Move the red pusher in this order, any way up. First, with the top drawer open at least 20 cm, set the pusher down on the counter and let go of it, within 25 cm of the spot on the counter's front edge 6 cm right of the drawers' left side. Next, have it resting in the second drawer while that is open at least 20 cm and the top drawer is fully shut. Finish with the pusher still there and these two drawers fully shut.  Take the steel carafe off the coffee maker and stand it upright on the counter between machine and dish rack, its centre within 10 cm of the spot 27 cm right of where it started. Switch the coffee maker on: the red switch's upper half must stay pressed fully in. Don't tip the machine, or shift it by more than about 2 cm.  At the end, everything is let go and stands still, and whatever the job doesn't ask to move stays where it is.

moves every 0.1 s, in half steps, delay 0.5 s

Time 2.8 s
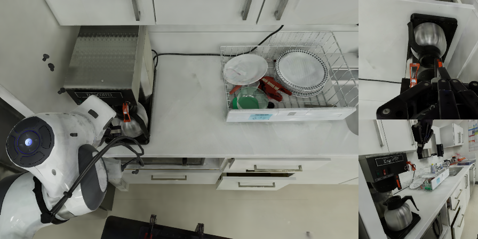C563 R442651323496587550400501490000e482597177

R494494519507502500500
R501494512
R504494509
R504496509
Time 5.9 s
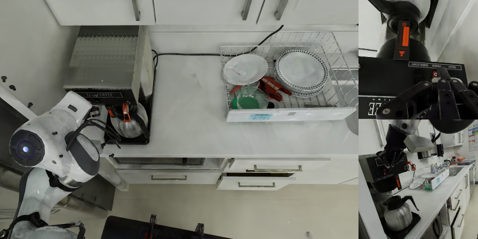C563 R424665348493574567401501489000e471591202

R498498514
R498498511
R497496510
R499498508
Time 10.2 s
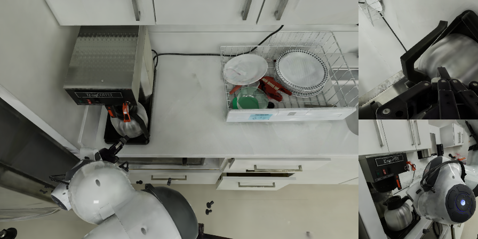C563 R447719344543540581445583488000e482600251

R490492517515508474500
R493496510507506482500
R497498502501502484500
R499500496498502487500
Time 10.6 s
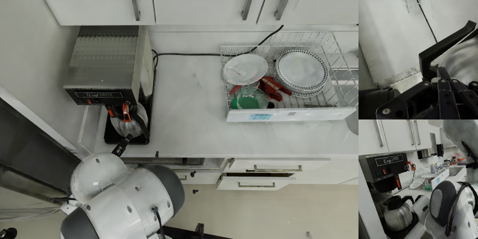C563 R450717346549511586464593509000e477608263

R501498494498500487500
R501498492498500487500
R500500490498500487500
R500500490497500490500
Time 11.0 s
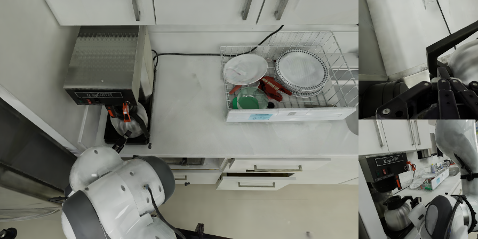C563 R449716349553502585469594517000e474614269

R500500493497500492500
R502500493
R506500495
R506500495
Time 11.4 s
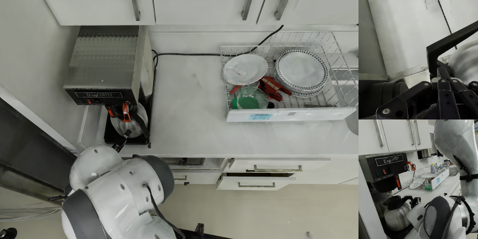C563 R449716349553501585471594517000e473615269

R506498495
R504498495
R502498496
R500496497
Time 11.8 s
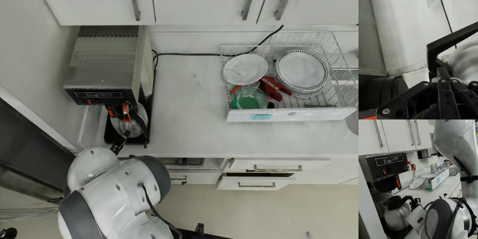C563 R448716349552500585475596515000e472615269

R499496498
R499496498
R499496498
R499496498
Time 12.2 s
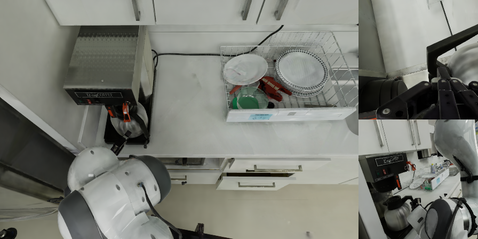C563 R449717348553500585475596515000e472615269

R499496498
hold
hold
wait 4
R504502505501500502540
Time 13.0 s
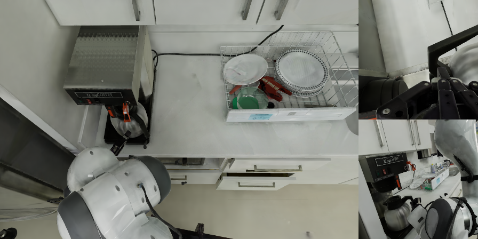C563 R449716348553500585475596515000e472615268

R506502508501500502540
R512502516500500500540
R516502525500500500535
R527504542500500500526
R533504558500500500517
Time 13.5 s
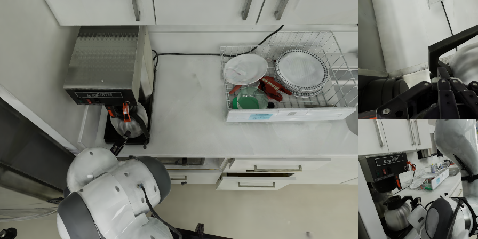C563 R449716348553500585475596516002e472614268

R532506566498498501508
R530506567
R526506561
R520506557
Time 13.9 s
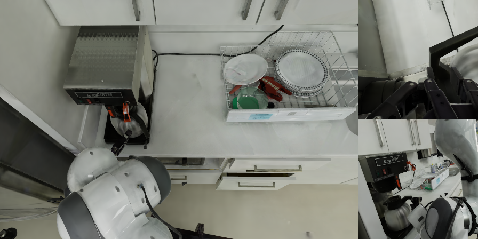C563 R450716349554499584475596516038e472614268

R516506551
R512506546498496497500
R507506540498496497500
R505508534498496497500
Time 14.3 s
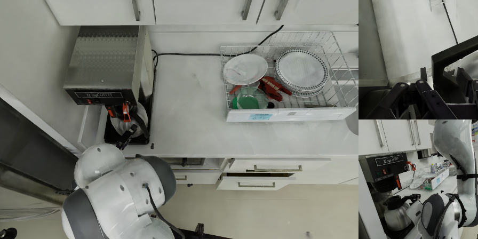C563 R456716356554500584474595517046e474614269

R502508529495496496500
R501510524495496496500
R500510523495496496500
R500508523498496497500
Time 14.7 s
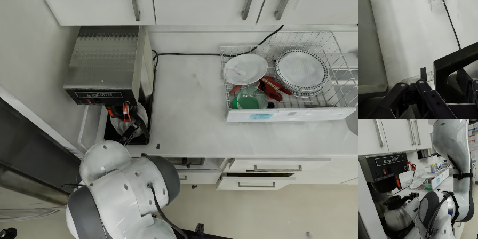C563 R458715360554499584474595518046e476615269

R500508523498496497500
R500508523498496497500
R500510517
R501510512
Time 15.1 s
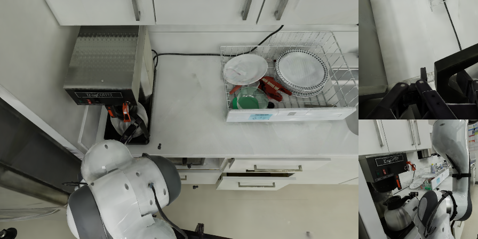C563 R459715361554499584474595518046e476615269

R499510506
R497510502
R496506501
R497504500
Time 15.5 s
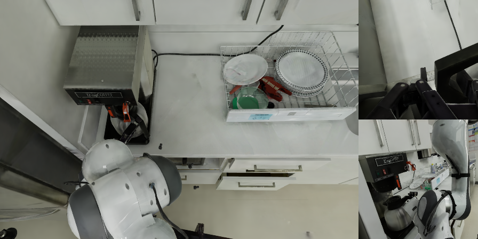C563 R459715363553499585474595517046e476615270

hold
hold
R499496498
R499496498
